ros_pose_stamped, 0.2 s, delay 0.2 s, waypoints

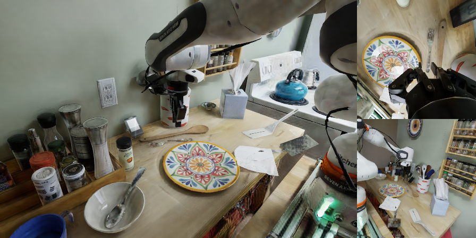R 501 160 115, -1 0 -100, 90 -44 -1, 34. Camera 24 616 467, 64 -62 -46, -69 -73 3
pose: {position: {x: 0.5007, y: 0.1598, z: 0.1147}, orientation: {x: -0.849, y: -0.529, z: 0.003, w: 0.004}}
gripper: {position: 0.0336}

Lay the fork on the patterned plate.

pose: {position: {x: 0.5261, y: 0.1526, z: 0.0512}, orientation: {x: -0.848, y: -0.529, z: -0.003, w: 0.005}}
gripper: {position: 0.0341}
